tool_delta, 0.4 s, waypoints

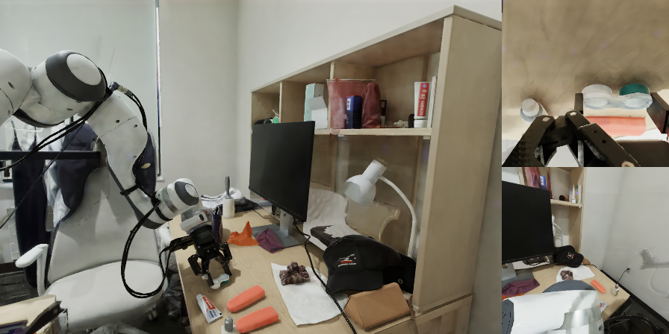R -85 440 699, 46 77 -45, 69 0 72, 66. Camera 461, 0 13 99, 100 -2 0

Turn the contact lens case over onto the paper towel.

R486500485499499499459
